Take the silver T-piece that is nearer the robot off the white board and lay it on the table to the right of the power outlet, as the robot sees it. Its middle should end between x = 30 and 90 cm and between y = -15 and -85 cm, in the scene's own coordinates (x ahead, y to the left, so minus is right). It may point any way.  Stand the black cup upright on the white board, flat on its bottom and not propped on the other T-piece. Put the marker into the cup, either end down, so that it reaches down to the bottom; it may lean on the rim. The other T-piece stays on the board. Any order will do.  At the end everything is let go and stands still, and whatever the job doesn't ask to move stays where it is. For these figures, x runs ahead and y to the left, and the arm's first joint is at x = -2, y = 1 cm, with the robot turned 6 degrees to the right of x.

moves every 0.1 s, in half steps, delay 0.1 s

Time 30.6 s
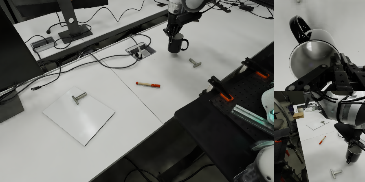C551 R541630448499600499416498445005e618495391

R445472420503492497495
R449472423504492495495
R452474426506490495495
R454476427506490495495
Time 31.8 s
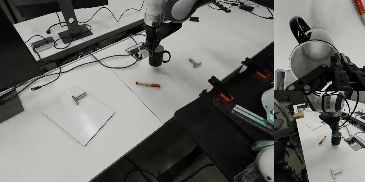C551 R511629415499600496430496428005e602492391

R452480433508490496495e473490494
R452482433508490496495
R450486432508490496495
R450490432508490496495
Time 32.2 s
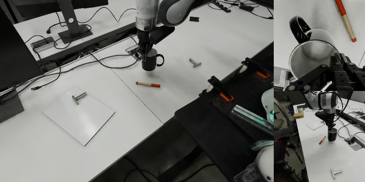C551 R501627405499600497436497423005e596492390

R448492431506490495495
R446492431505490497495
R445492435505490497495
R442494438505490497495
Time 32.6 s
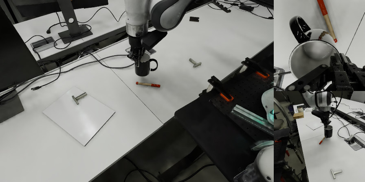C551 R493627393499600497443498418005e589493388

R441494442507492498495
R439494441507492498495
R437496440506492500495
R436496442504492499495
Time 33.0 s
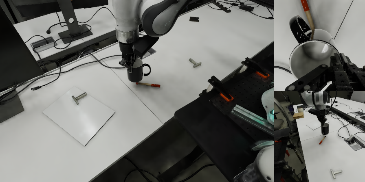C551 R483627382500600498449498414005e581494386

R436496442504492499495
R436496444505492497495
R436496442507490498495
R434496442506490500495
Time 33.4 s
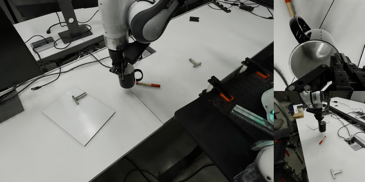C551 R474627372500600498456498410005e573497384

R434494442504490499495e455532484
R436494444504490499495
R435496446504490499495
R433498445504490499495
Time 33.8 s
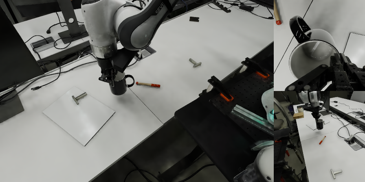C551 R464626361500600498462498408005e565500380

R433498445504488499495
R433498445504486499495
R433498445504486499495
R433500445504486499495
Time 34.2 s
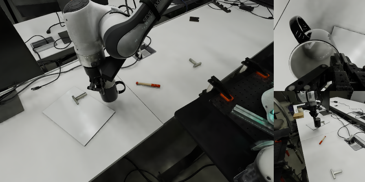C551 R455627350500600499468499405005e557504374

R433502445503486499495
R433504445503488499495
R433508445503492499495
R435514448501494496495
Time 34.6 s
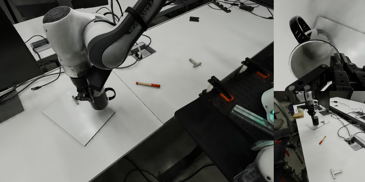C551 R445627340499600499475499403005e549508368

R442520452
R454518467
R469526480
R482530492
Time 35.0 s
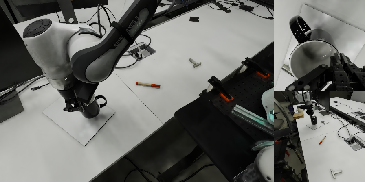C551 R437631332499600500478500403005e543514361

R487532500
R492530504
R494524506e487514481
R496516507e489502482
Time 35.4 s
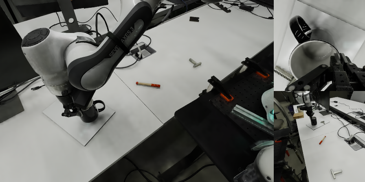C551 R436636331500600499477499403005e541518358

R496512507
R493510508
R495510509
R497512510
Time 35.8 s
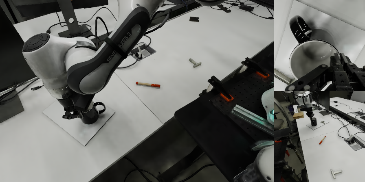C551 R435638331501600500477500403005e540519356

R497510510
R498508508
R498504508
R500502506e497494495
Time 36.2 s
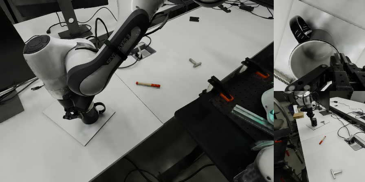C551 R435639331501600500477500403005e539520355

R500502506
R500502506
R503504505502500501514
R505504506
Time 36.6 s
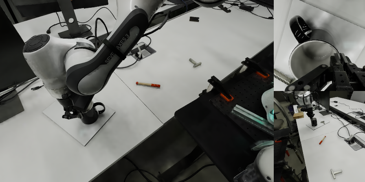C551 R435639331501600499476499403006e539520355

R505504506502500501540
R505500504503500499530
R504494499501500498526
R503492497500500500521
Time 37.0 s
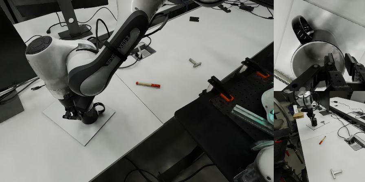C551 R435640332500600500476500403035e539519355

R503494497500500500511
R505496497e499488497
R507500498e499490497
R505500497
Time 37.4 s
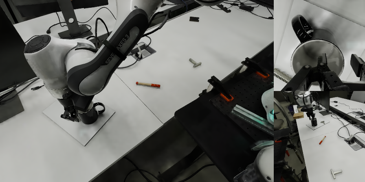C551 R435639332500600500476500403046e539519354

hold
hold
hold
hold
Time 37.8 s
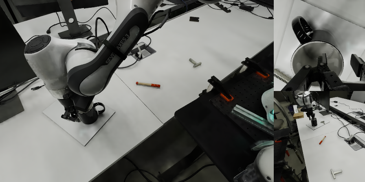C551 R435639332500600500477500403046e538518354

hold
hold
hold
R500468500500500500510
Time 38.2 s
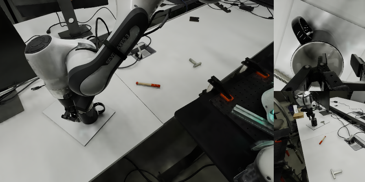C551 R435639332500600500477500403046e539517354

R500438500500500500510
R508402509499500496508
R520376517499500489500
R544390535497500484500
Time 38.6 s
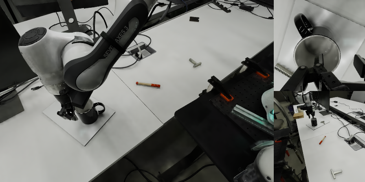C551 R434630332500600500476500403056e540512356

R560412548496498480500
R574454559496498480500
R581486563494496479500
R579510561493496481500
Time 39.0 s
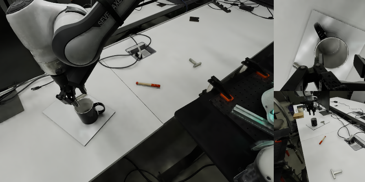C551 R442619341509600500476502403056e544504360

R576520558491496481500
R571524556491496481500
R566526556493496481500
R562530555493496481500
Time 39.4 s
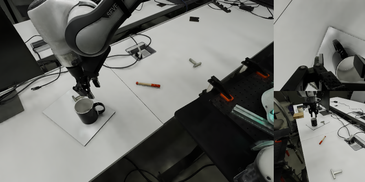C551 R454623352518598498476502403056e548503366

R562534555491498481500
R561536553491498482500e520538529
R558538554491498482500
R556540555491498482500
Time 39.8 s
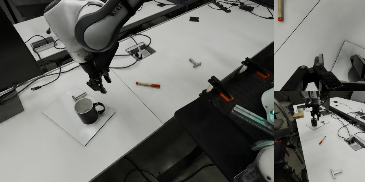C551 R464627361528596496477503403056e551505369

R553540559491498482500
R550542560491498482500
R549542557489498482500
R550542555489500482500
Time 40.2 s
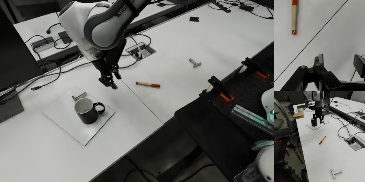C551 R474632371536593495478503402056e553508372

R550542555489500482500
R552542556489500482500
R550544555489500482500
R532534537489500488500
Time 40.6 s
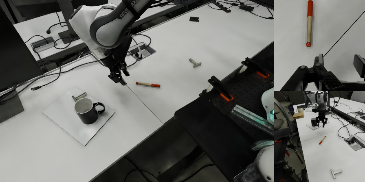C551 R484637381545589493479503402056e554512374

R528534532491500489500
R527530527490500491500
R528530525491500489500
R521528519492502491500
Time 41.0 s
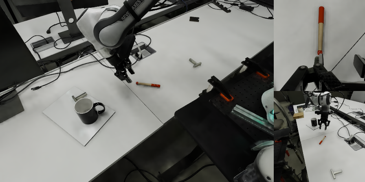C551 R489640387549587492480503402056e555515374

R518526516492502493500
R515524513493502496500
R515522511493500496500
R514522509493500496500
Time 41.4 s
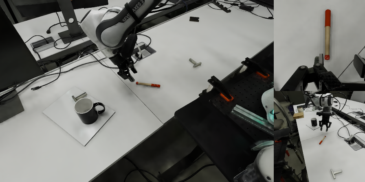C551 R491642390551586492479503402056e555516375

R514520509492500498500e497520497
R512520508492502498500e495520496
R512520510494500498500
R503516509
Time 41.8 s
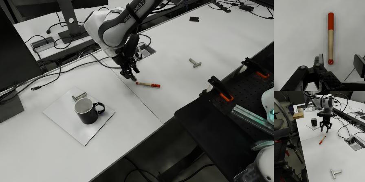C551 R495643392552585490478502402056e556517375

R497512503
R492510498
R490510497
R492510498
R492510498
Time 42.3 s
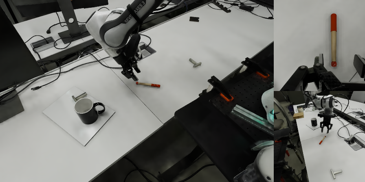C551 R495644392552585490479502402056e556517375

R493510496
R495510496
R497510497
R499508497
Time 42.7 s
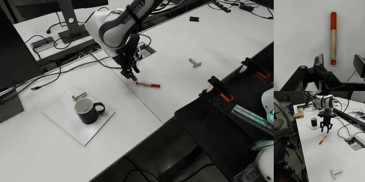C551 R494644392552585490480501402056e555518375

R501506498
hold
hold
R500496500
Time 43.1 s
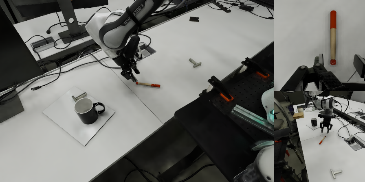C551 R494645392552585489479500402056e555519374

R500494500
R501496498
R501496498
R501496498
R503496499
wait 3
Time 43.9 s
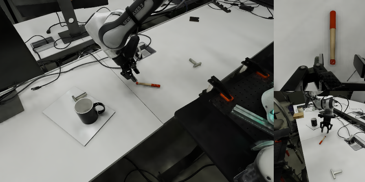C551 R494645392552585489479500402056e555519374

R508514500500502500500
R515528500
R521538500500504500500
R523546501
R522548503502506501500
R519548506503506503500
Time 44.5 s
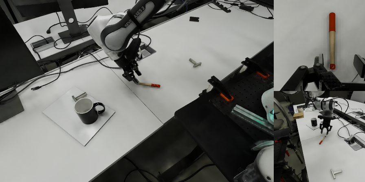C551 R497649391553584487478499402056e556521375

R515548505503504503500
R515546505505504504500e499510497
R508538507505504504500e495506496
R503526505505502504500
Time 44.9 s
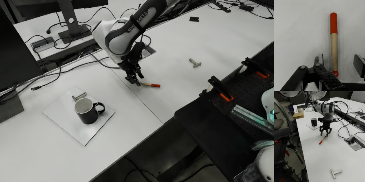C551 R500654391553584486477499403056e557523375

R497516501503502503460
R496510501503502503460
R496508501503502503460
R496508501503502503460
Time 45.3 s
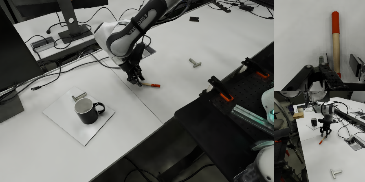C551 R500655391552584486477499403032e556524375

R497506501504502501468
R499502502504500501478
R499498502502500501488
R499498502502500501489
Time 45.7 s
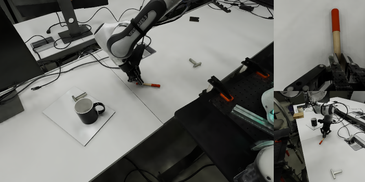C551 R500656391552585487477499403011e556524374

R502498501502502501489
hold
hold
R503498497
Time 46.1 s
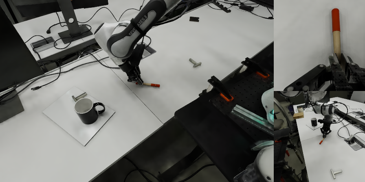C551 R500656392551585487476500403011e556523374

R503498497
R503480497
R503460499
R502436501
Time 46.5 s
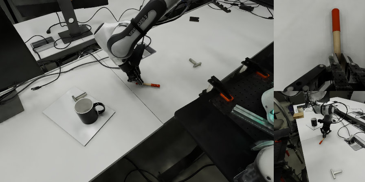C551 R500655391551585488476501403011e556521375

R504416499
R505432497
R508452494
R509474490
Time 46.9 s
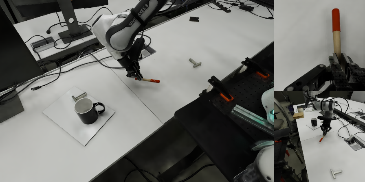C551 R499646393550586489476502403011e557515376

R508488488
R506492489
R503492490
R502490494
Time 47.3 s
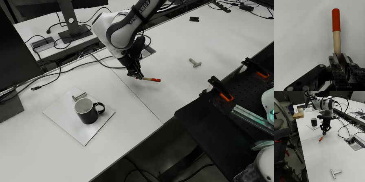C551 R500646391551585488476501403011e558514377

R501494498
hold
hold
hold
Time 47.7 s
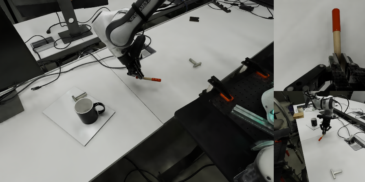C551 R500644391551585487475500403011e558513377

R497504501
R497504501
R497504501
R497504501
R497504501
R497504501
R499504502
R499504504
R499502504
R497502503
hold
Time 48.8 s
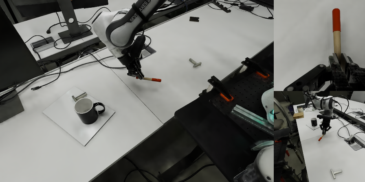C551 R500645391551585487476500403011e558514377

hold
R478492491
R459484479501500503490
R441470467503500509490
R433462460506502514490
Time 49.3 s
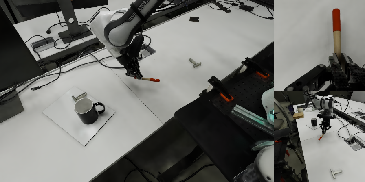C551 R496643389550586487476500403011e557513376

R433454460509502519490
R435450467510502522490
R441444467511502524490
R446442464513502525490
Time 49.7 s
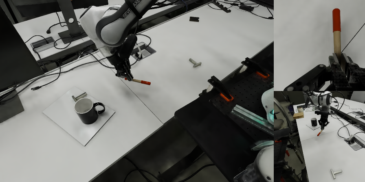C551 R483638383540591489474499403011e556510375

R449442461513502525490
R454442460511500526490
R456442459511500526490e523436507
R458442460511502526490
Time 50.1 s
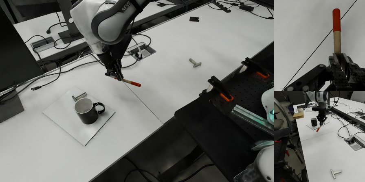C551 R472631376528596493474501404011e556504374

R459444458511502526490
R457446457511502526490
R457446455511502526490
R457446455510502528490
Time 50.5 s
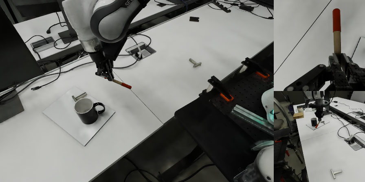C551 R462624370515599497472501404011e557500374

R457446455510504528490
R457446455512504529490
R457448455512502527490
R456450453512502527490
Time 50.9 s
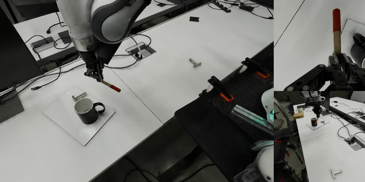C551 R452618363500600500470500405011e557496372

R454450452512502527490
R454450452512504529490e496456478
R454452452512504529490e495458477
R456454453510504528490
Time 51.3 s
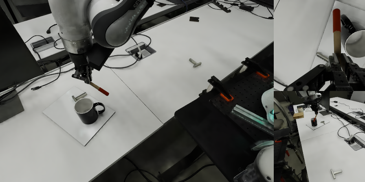C551 R442611355485599505469501405011e555493370

R475466465509502519490
R478470470507502517490
R481472475507502517490
R480472477507502517490
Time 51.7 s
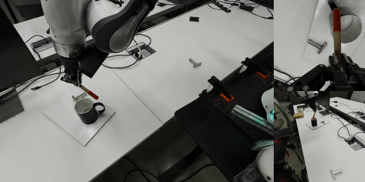C551 R435608349475597508467499405011e553491367

R488476484507500513490
R491482489506500508490
R492484493506500506490
R490486497506500506490
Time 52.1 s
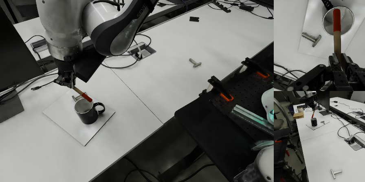C551 R432606345471595509467499406011e552491366

R490486499506500506490
R488488498505500506490
R488488498505500506490
R488488498505500506490
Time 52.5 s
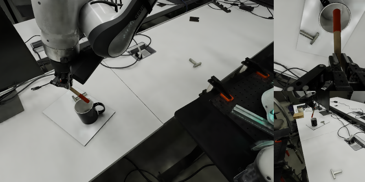C551 R430605344470595509467499406011e551491365

R492492500505500506490
R497494503
R500496506
R502496507
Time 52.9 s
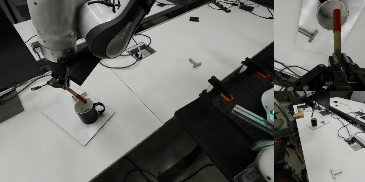C551 R428604343469595510467499406011e550491364

R502494507
R503494505
R505494506
R505494504
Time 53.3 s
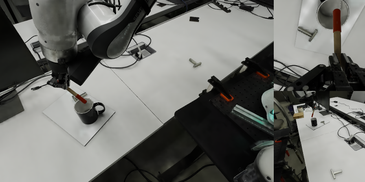C551 R428604344468594510467499406011e550490363

R508494502
R509496499
R509500499
R507502498
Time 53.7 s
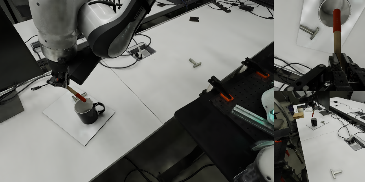C551 R428603344467594512467501406011e550489362

R505502497
hold
hold
hold
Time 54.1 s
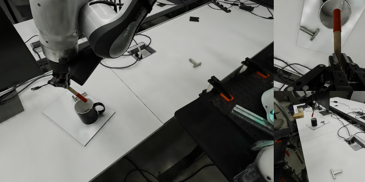C551 R429604344467594512467501405011e550489362

hold
R493514502501500509490
R487528502506500521490
R491544501510500528490
R499556496511500533490
R510558488513500533490
